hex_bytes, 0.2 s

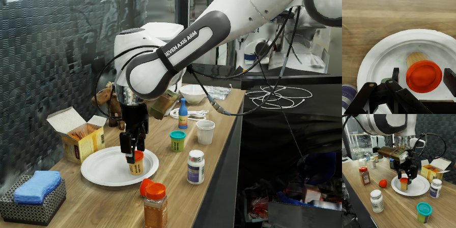R -97 511 887, 0 100 1, -30 1 -95, 63. Camera 569, 0 40 92, 100 0 0

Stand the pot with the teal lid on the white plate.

80E7F277980080080040D
